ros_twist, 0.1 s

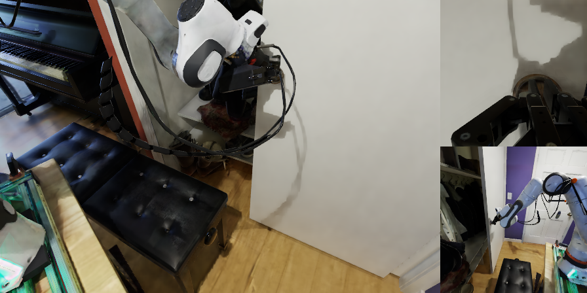R 763 -65 177, 72 -7 -69, -32 85 -42, 14. Camera 219 -487 548, 44 57 -70, 76 -65 -5

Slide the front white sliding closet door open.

twist: {linear: {x: 0.015, y: 0.004, z: 0.003}, angular: {x: 0.02, y: 0.00, z: 0.01}}
gripper: {position: 0.014}
